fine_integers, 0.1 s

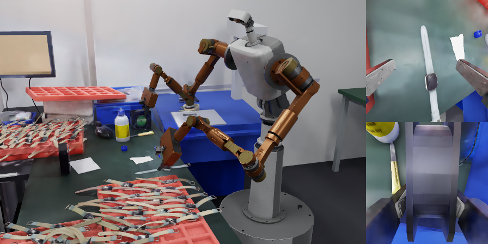R 432 -501 100, 35 0 -94, 2 -100 1, 41. L 517 105 71, 40 -45 -80, -16 -89 42, 84. Camera 968 1679 860, -32 -88 -34, -94 34 0
43150,-50129,10019,30892,251,5549,4107,51698,10477,7124,26134,-954,6010,8370

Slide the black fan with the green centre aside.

43144,-50139,10019,30891,252,5548,8107,51714,10476,7151,26133,-955,6012,8371
